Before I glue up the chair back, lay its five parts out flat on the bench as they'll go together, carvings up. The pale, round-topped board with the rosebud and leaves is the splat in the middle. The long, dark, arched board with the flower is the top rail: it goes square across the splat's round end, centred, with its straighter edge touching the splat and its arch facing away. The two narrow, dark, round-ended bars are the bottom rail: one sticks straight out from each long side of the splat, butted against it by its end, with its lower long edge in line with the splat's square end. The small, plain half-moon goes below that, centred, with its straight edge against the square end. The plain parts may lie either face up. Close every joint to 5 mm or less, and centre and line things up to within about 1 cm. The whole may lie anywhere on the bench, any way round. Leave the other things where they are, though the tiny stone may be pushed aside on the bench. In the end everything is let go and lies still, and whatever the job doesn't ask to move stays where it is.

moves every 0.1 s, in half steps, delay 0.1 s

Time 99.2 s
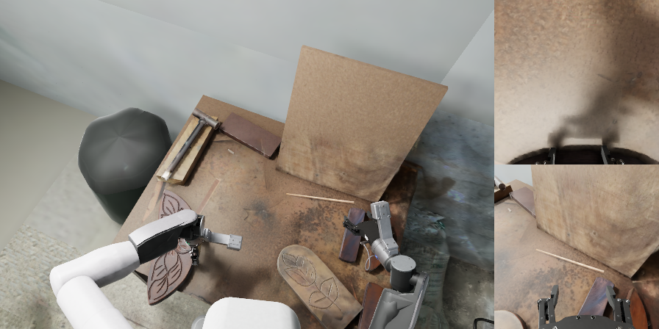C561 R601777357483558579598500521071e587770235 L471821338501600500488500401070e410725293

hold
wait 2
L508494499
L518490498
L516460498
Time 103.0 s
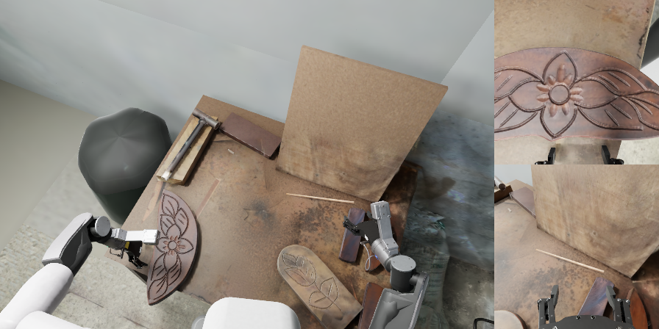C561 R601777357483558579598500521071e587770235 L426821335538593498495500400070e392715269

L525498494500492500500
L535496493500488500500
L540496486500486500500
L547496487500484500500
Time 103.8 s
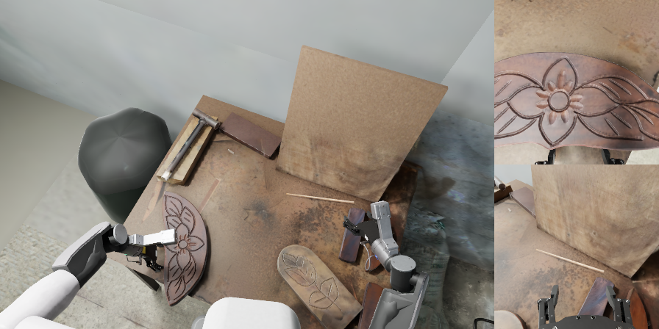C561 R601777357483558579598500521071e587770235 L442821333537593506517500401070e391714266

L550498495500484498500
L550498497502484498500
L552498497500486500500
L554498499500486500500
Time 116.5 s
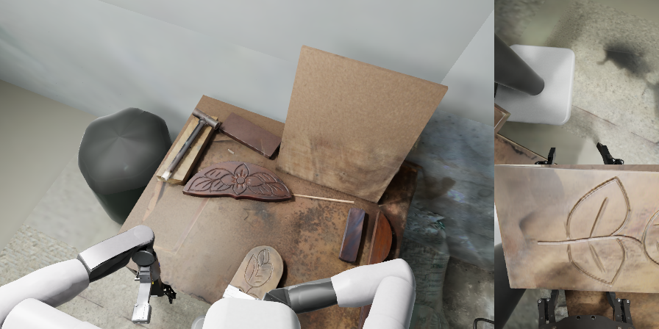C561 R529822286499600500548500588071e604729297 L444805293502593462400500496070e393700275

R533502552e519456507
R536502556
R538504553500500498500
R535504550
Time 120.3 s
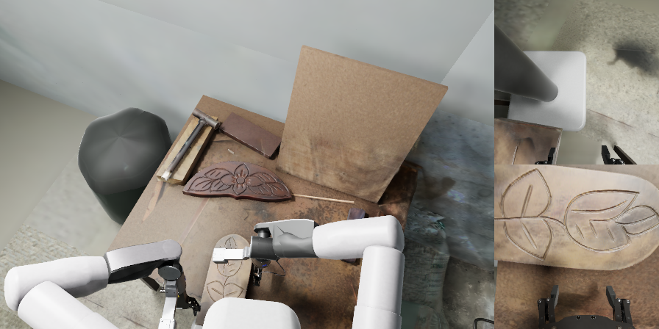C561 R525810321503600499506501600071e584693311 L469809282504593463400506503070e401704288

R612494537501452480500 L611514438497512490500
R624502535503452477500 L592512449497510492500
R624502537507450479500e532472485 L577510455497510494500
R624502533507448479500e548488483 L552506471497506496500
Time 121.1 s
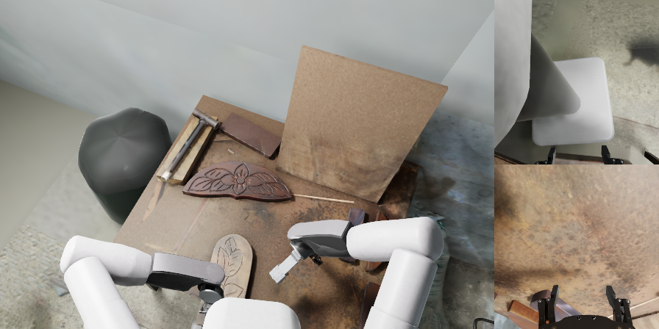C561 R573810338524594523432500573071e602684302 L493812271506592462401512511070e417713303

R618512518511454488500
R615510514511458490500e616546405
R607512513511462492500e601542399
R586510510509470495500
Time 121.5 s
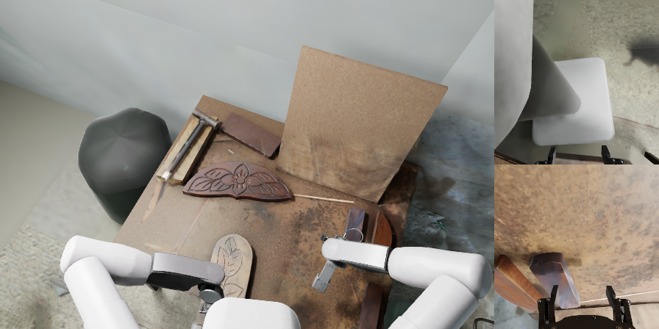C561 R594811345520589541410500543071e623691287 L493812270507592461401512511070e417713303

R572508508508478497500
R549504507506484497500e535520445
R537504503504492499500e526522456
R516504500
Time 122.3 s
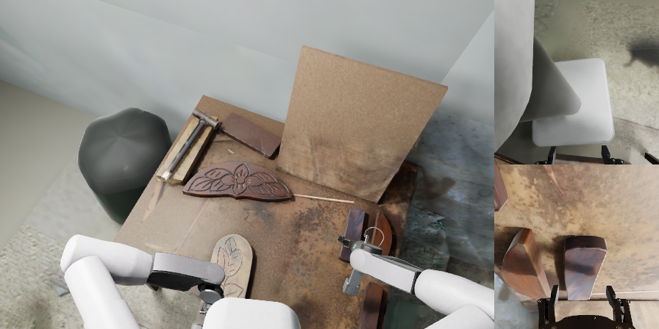C561 R606812347515587547405500530071e633696273 L493812270506592461401512511070e417713304

hold
L500518502
L500536502
L497544496
L499544494
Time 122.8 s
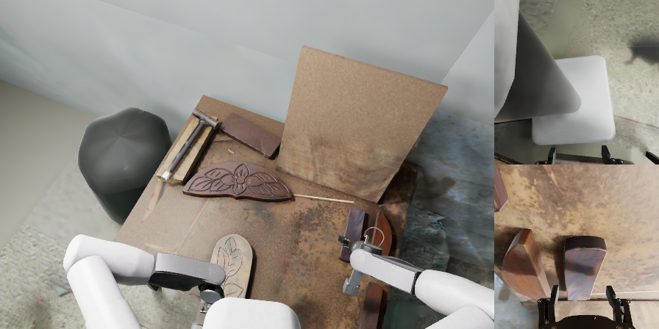C561 R606812346515587547405500531071e633696273 L493817271507592462401512511070e419715304

L499534494
L497522494
L498510502
L501502508
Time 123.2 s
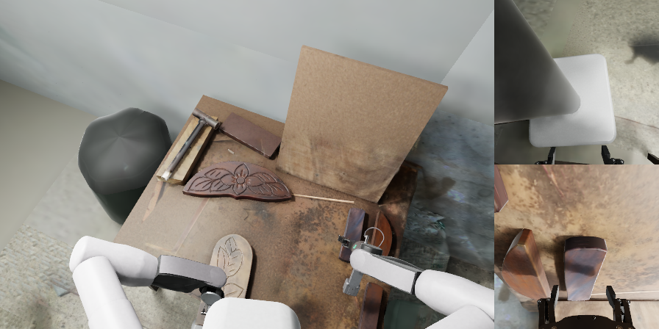C561 R606812346515587547405500531071e633696273 L493822271506592461401512511070e420718304

L507498523
L511496537500498498500
L513498551502496500500e505500503
L514498555505494503500
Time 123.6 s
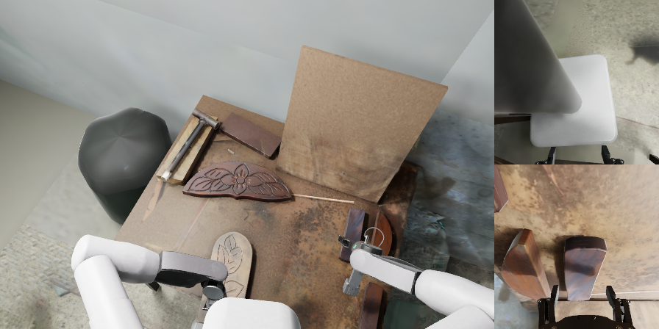C561 R606812346515587547405500531071e633696273 L494821276507591460401512510070e423718306

L513498551504498512500
L511496549502502518500
L514496557506502513500
L514498557505500509500
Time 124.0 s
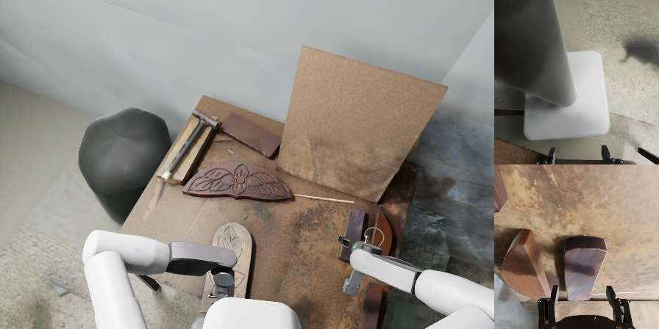C561 R606812346515587547405500531071e633696273 L497821285499592461401503510070e428717309

L511498553503496506500
L511500553
L506500546e520478513
L505500536502496500500e520476513
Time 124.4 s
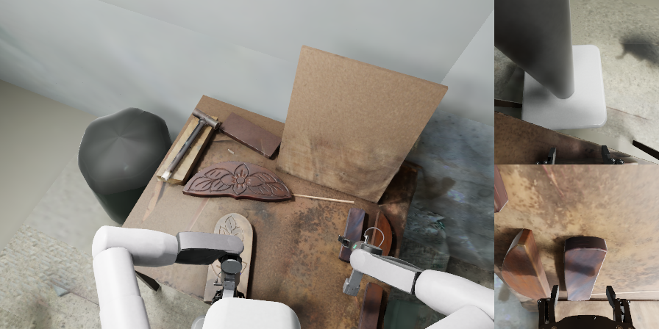C561 R606812346515587547405500531071e633696273 L499820293498592462400501508070e432716311

L499500522
L498502512
L499502506
L499500504
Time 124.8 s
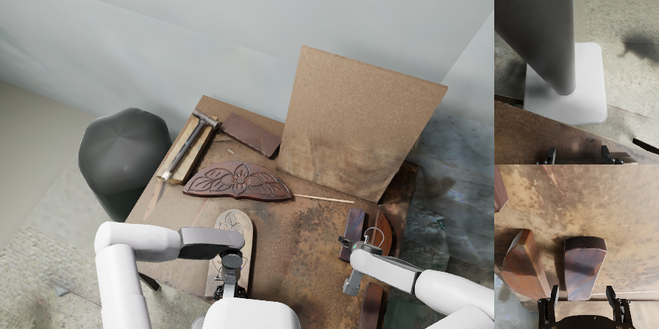C561 R606812346515587547405500531071e633696273 L499820296498593462400501507070e434714313

L499500504
L499500504
L499500504
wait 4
L501500510
L503500520
L504500528
L504498528
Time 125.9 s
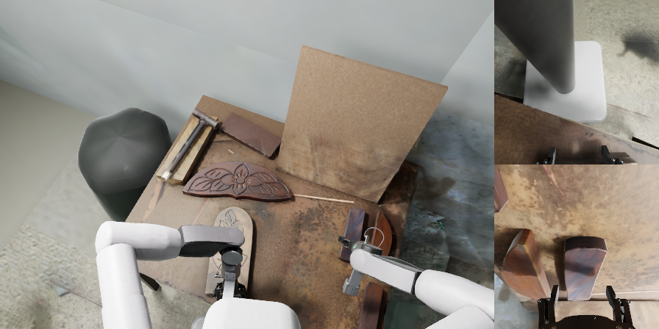C561 R606812346515587547405500531071e633696273 L499820299498592462400501507070e436713313

L506498527e517486510
L506498525e519484509
L504498528
L504498526
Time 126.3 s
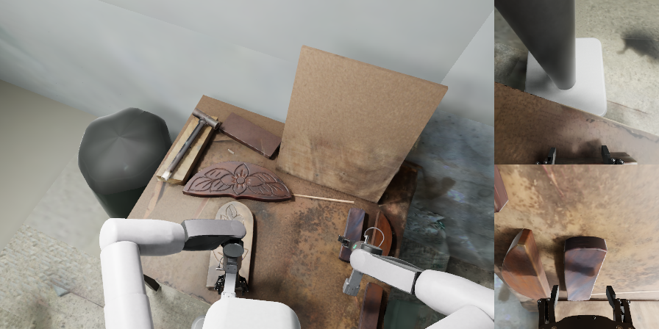C561 R606812346515587547405500531071e633696273 L500820305498593462400501507070e438712314

L503498522
L503498520500498500500
L504498512
L503500504e508492503
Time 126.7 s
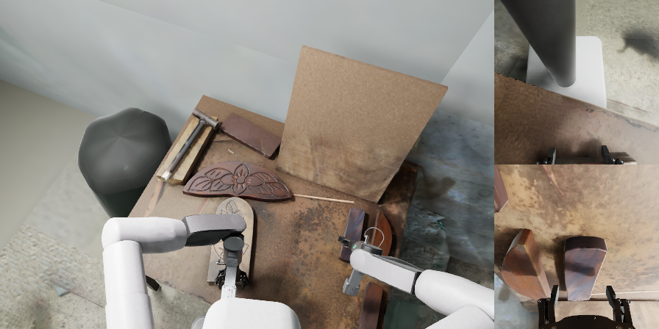C561 R606812346515587547405500531071e633696273 L501820308498592462400501506070e439711315

Le506492503
hold
hold
hold
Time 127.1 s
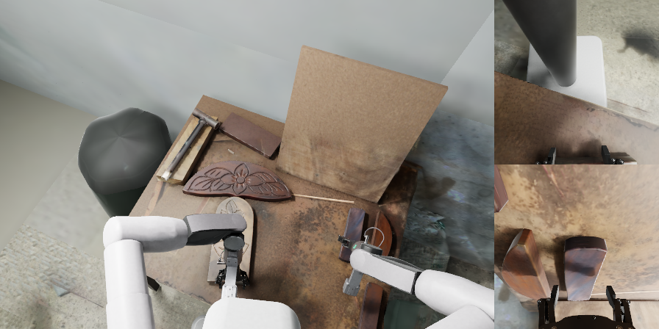C561 R606812346515587547405500531071e632697274 L501820308498592462400501506070e440710315

R500518500 L499494492
R500536498 L500488484
R499546494 L500460484
R497546494e500544502 L501432490
R497530496e506544487 L472436490
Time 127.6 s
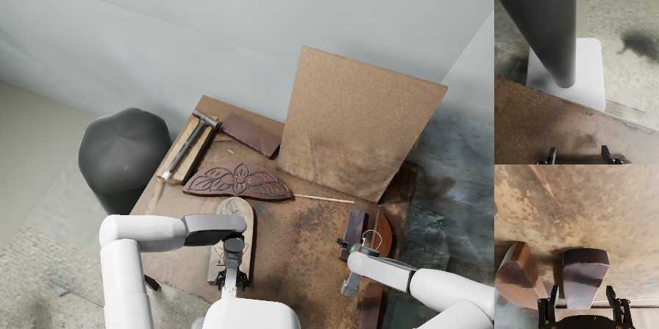C561 R605819347515586549404500530071e632700276 L500813306498593462400500506070e436706314

R503520492 L443452480
R503510495498502500473 L409470468e423456466
R502504500500500498473 L392476465e411460454
R500500500500500500483e508520483 L382480462
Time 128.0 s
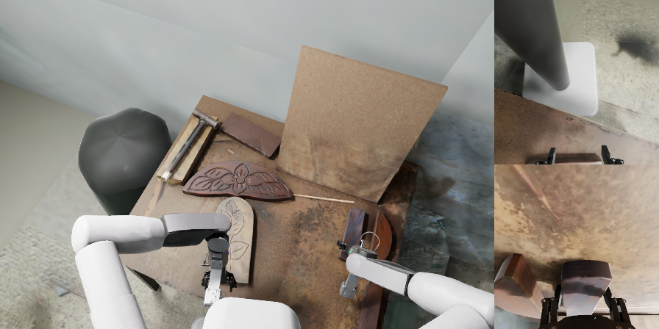C561 R605821346516587547405500531057e632704274 L484805302498593463400500507070e422698307

R500500500500500500487e509522479 L383480460
R502502498500502500487 L383480460
R500502498500500500487 L383482460e402504392
R500466500 L392482463e413514385
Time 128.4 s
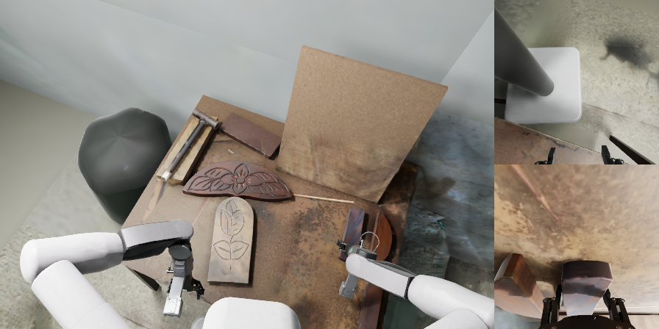C561 R605821346516586548405500531057e634705271 L458802296497593463400499507070e404694291

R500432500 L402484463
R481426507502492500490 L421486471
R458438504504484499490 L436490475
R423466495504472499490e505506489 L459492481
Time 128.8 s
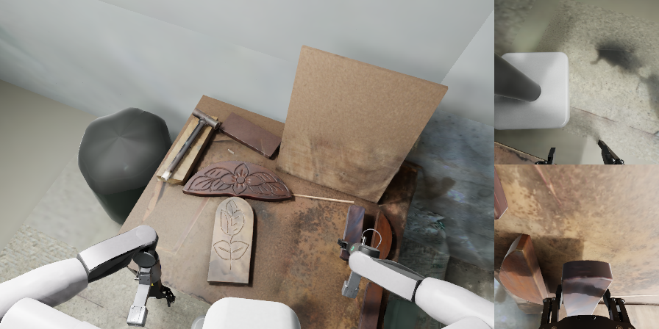C561 R601810344513587547403501525057e635703268 L440799290497593463400500507070e392696273

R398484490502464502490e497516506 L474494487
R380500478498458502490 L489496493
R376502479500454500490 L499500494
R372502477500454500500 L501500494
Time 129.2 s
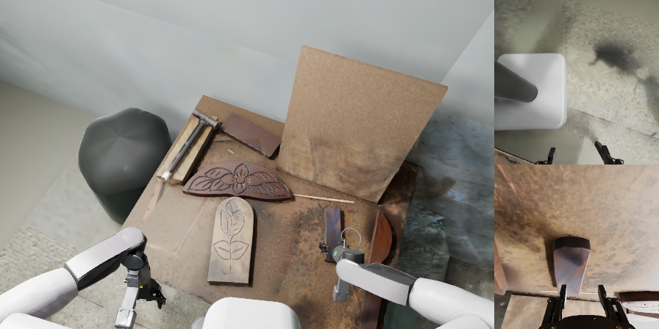C561 R578808342498586550400500496044e634704271 L437798290498593463400500506070e390697267

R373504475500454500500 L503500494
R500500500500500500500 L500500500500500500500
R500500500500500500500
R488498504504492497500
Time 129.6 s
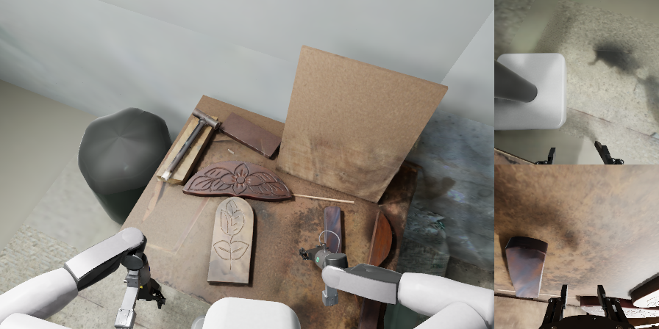C561 R568809340492587549401501483044e631705277 L437798290498593463400500506070e390697267

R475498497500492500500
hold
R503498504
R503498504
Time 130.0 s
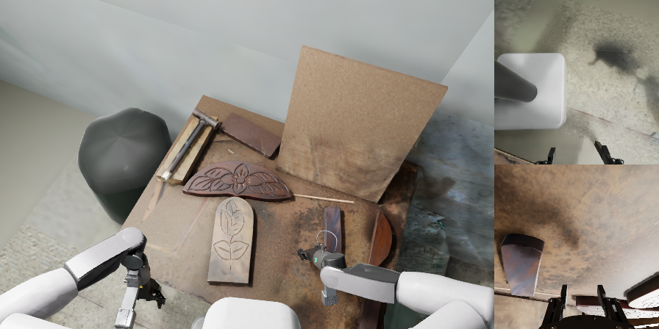C561 R564809339490587548402500479044e630705278 L437798290498593463400500506070e390697267

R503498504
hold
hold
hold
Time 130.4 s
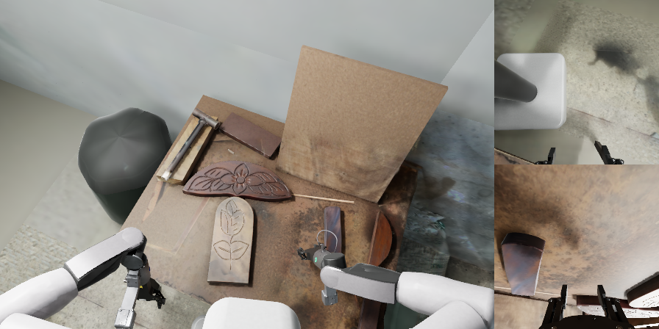C561 R565809339490587549402500479044e631705277 L437798290498593463400500506070e390697267

hold
R519502507500506500527
R536504515500512500527
R569510529500524500517
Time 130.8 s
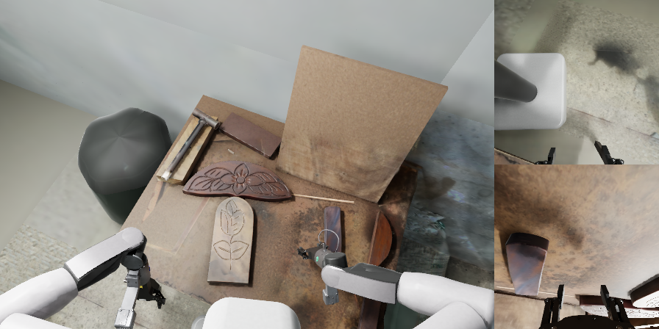C561 R568809341492587549401501483067e631705276 L437798290498593463400500506070e390697267

R592512540502534502500
R590512538502532500500
R575510530500526500500
R549506521500518500500
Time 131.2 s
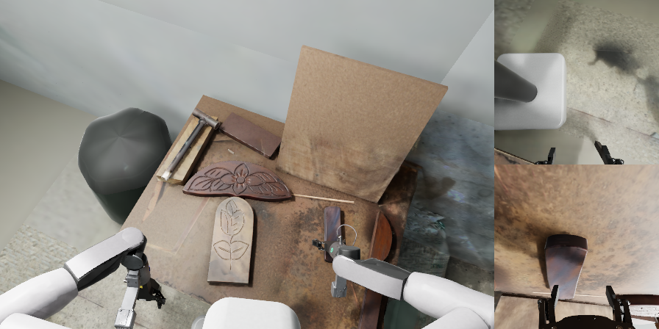C561 R585812348503587550400501504070e633705273 L437798289498593463400500506070e390697267

R532504516500512500500
R513502506
Re503508494
Re503508494
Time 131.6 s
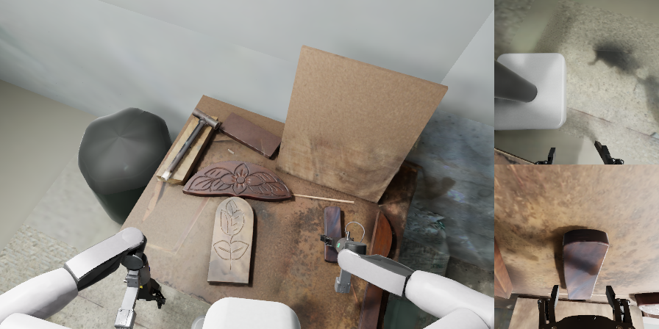C561 R590812350505587550400501509070e633706273 L437798289498593463400500506070e390697267

hold
hold
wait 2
R500516500
R500534500500498500500
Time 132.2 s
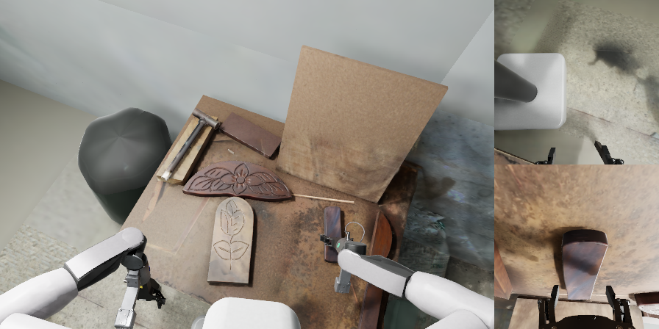C561 R590813350505586550400501510070e633707273 L437798289498593463400500506070e390697267

R499546494
R499548494498496500500
R499534494
R499518496
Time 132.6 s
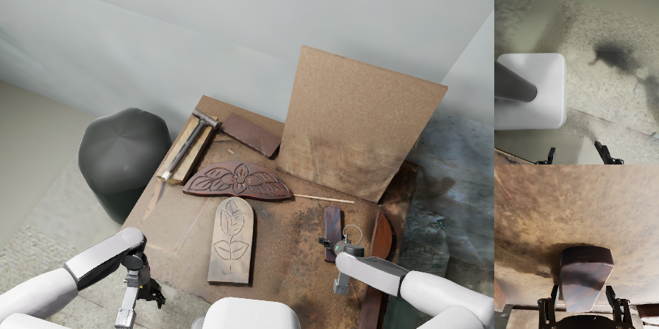C561 R590821349504587550400501508070e631709275 L437798289498593463400500506070e390697267

R498506498500500500474
R498504500500500500474
R498502500500500500483
R498502498500500500487
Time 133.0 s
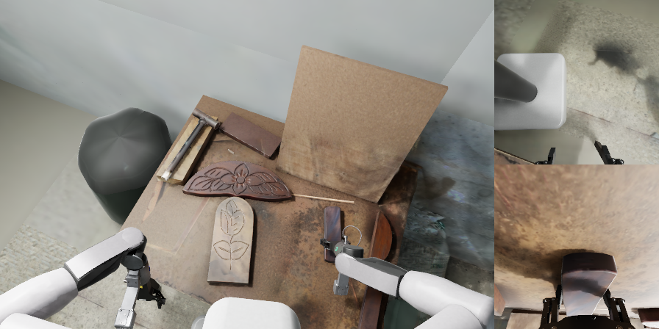C561 R590821350504587550400501508058e631710275 L437798289498593463400500506070e390697267

R498502498500500500487
R498502498500500500487
R498468498
R498434498
R476426503502492502490
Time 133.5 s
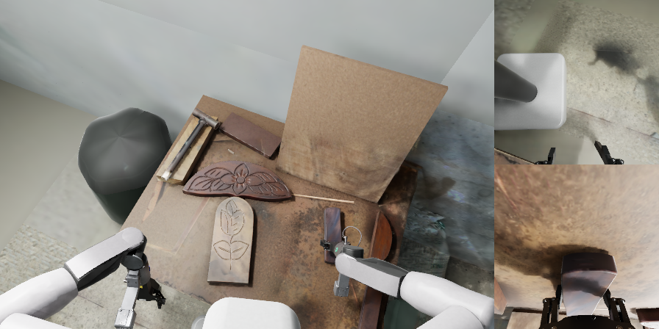C561 R590816348505588548400501507058e632708274 L437798289498593463400500506070e390697267

R454438502504486501490
R418464491502474502490
R393482485502462502490e490512517
R374494477502456502490e482522531
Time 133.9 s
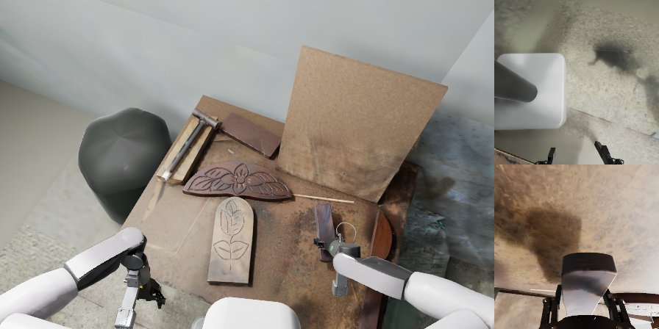C561 R575808346496587550401501489058e632706275 L437798289498593463400500506070e390697267

R369502472500458502490
R365504470498456502490
R365500474500456502490
R369502472500456502490
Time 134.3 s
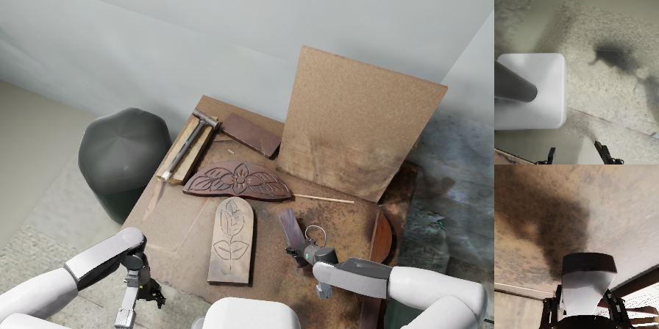C561 R549809341481587546409501460058e625710284 L437798289498593463400500506070e390697267

R369502470500454500490
R371502472500456500490e443528552
R367502474500456502490e436530551
R367502472498456502490
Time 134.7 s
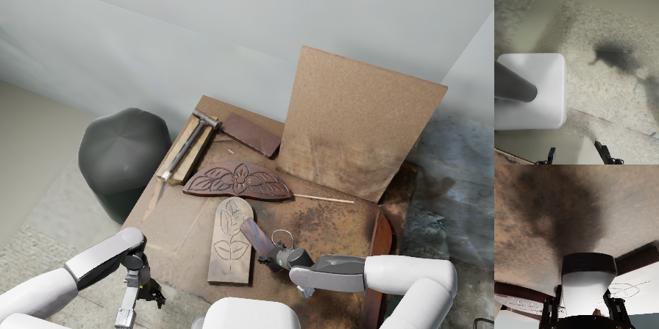C561 R523810335467587537426501432058e613713295 L437798289498593463400500506070e390697267

R369500474500456500490
R368498478502456502490
R367496476502456502490
R369498476502456502490
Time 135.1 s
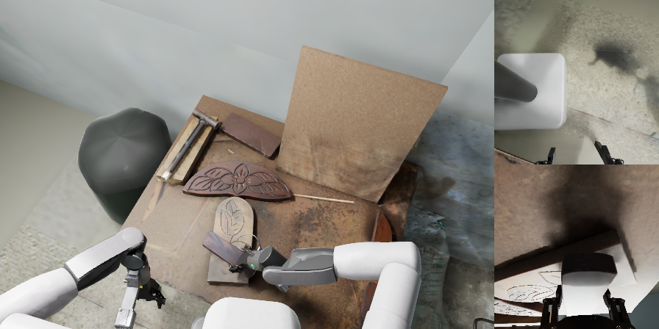C561 R497811328457587524452500413058e596716305 L437798289498593463400500506070e390697267

R370496478502456502490e395510531
R378498479502460500490e396508523
R380498476500462500490
R400500480500468500490
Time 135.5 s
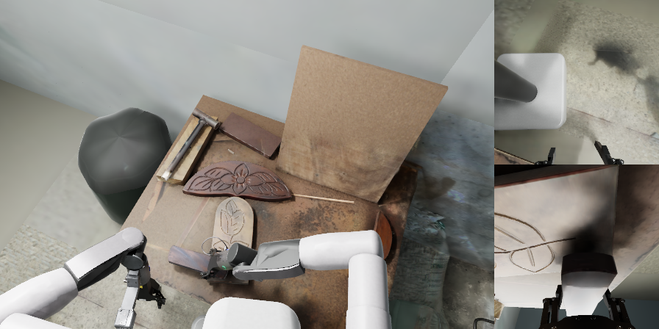C561 R472812322451587509480499402058e576717310 L437798289498593463400500506070e390697267

R420498489502474500490
R447498495502484500490
R461496497502490502490e473516494
R482498500500494502490e493518495
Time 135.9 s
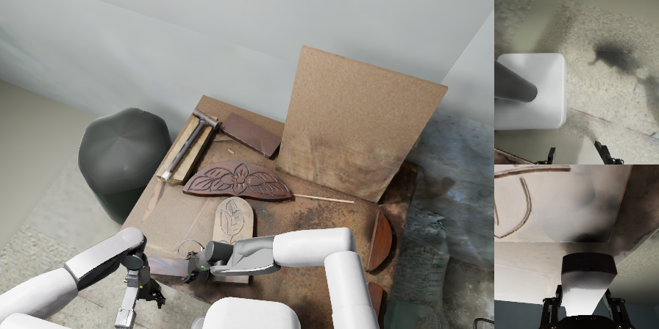C561 R460812321451587504495501400058e564717311 L437798289498593463400500506070e390697267

R491498495
R496498501
R498496500
hold
R498496500
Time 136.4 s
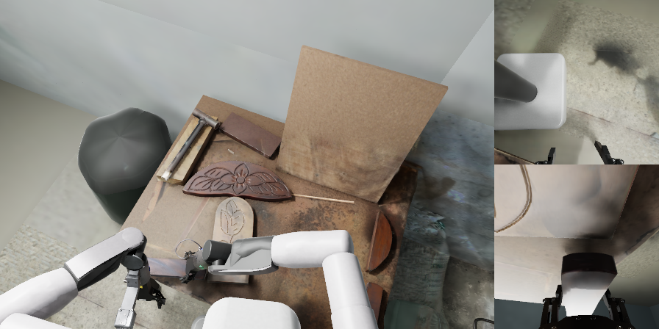C561 R459812320450587502495500400058e563719311 L437798289498593463400500506070e390697267

hold
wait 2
R498514500
R498528500
R499538496
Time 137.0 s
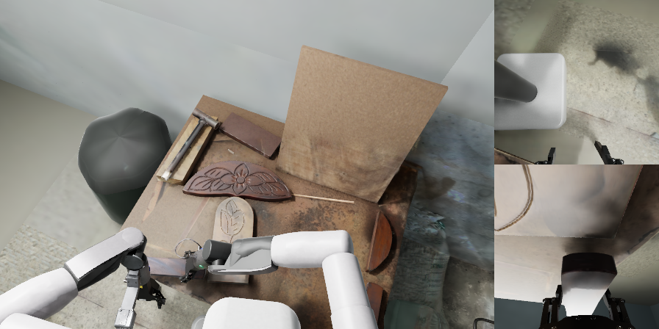C561 R459814321450586503495500400058e563720310 L437798289498593463400500506070e390697267

R499538496
R499530496e500536488
R499524496e502536488
R503514494
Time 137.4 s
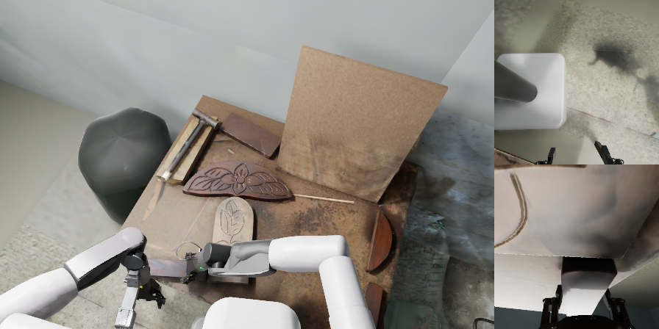C561 R459820321450587503495501400058e562724309 L437798289498593463400500506070e390697267

R509506495
R510500499
R508500499
Re509514495
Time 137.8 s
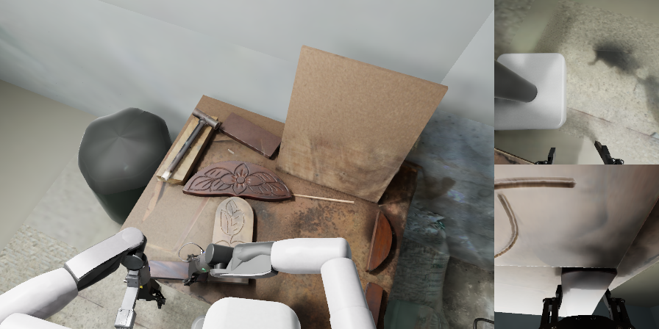C561 R461820320450587502495500400058e564726308 L437798289498593463400500506070e390697267

Re507514495
R499502494
R499502494
hold
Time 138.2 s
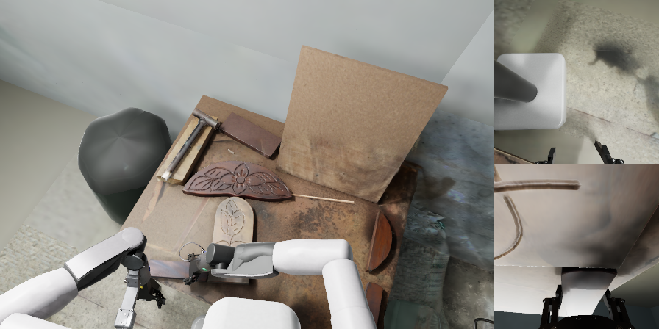C561 R461820321450587503495500400058e565727308 L437798289498593463400500506070e390697267

hold
hold
R500500498500500500514
R500500500500500500514
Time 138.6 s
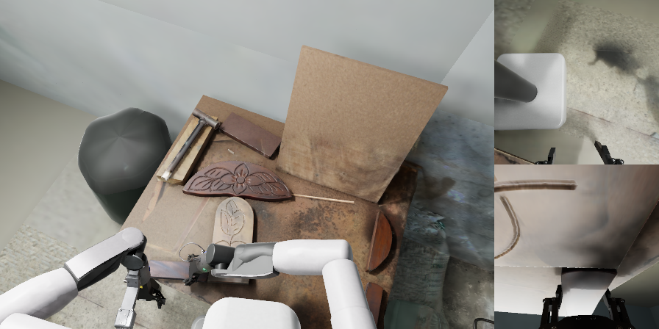C561 R461820320450586502495500400060e565728308 L437798289498593463400500506070e390697267

R500500502502500500511
hold
hold
hold
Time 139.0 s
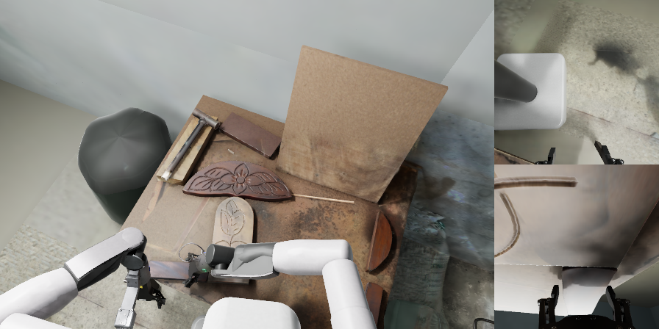C561 R461820320450586503495501400070e565727308 L437798289498593463400500506070e390697267

hold
R500470500
R500440500
R522434501500508498500
R550448497499518496500
R589472484499530492500e590528481
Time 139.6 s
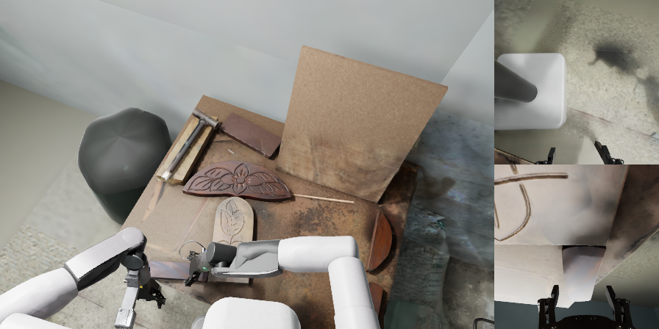C561 R466810320453588506488501401070e573726308 L437798289498593463400500506070e390697267

R612490474497538490500
R626504462493542491500
R628504464495542491500
R630506464493542491500e597506454
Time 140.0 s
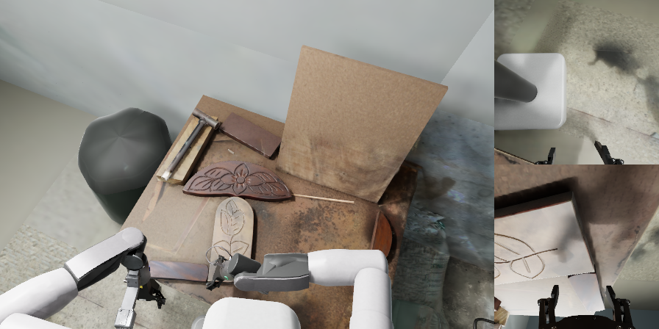C561 R491809315464591518459502409070e592732301 L437798289498593463400500506070e390697267

R631506466491544491500e593490455
R636504473492544489500
R635504469493544491500
R635504469491544491500
